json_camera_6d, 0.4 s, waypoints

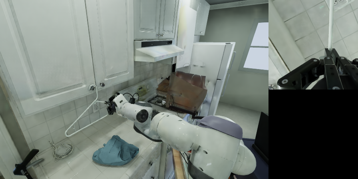R -189 92 860, -69 -12 72, -22 97 -5, 7. Camera 777, 0 -92 -38
{"arm": {"position": [-0.189, 0.092, 0.860], "rotation": [0.695, 0.189, 0.693, -0.217, 0.975, -0.049], "gripper": 0.007}}

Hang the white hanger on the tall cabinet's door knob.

{"arm": {"position": [-0.193, 0.087, 0.859], "rotation": [0.691, 0.192, 0.697, -0.225, 0.973, -0.044], "gripper": 0.000}}
